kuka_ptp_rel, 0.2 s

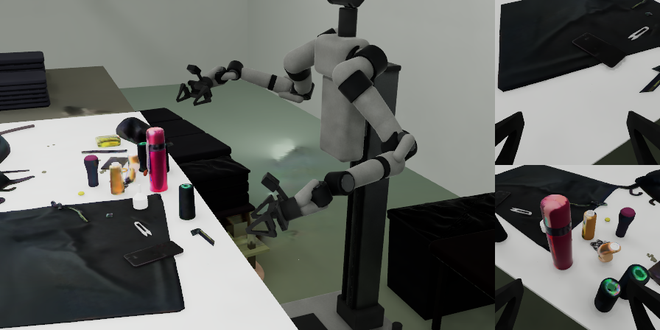R joints 30 48 58 -113 35 29 -67, 449 -471 292, 78 46 -42, 50 -86 0, 89. L joints 21 42 28 -105 25 15 -50, 518 389 166, 78 -46 -42, -50 -86 0, 89. Torso joints 699. Base. Camera 1031 1651 824, -34 -87 -34, -93 37 0

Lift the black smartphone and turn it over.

SET_base({forward 8.8, left 5.3, turn_left -0.05})
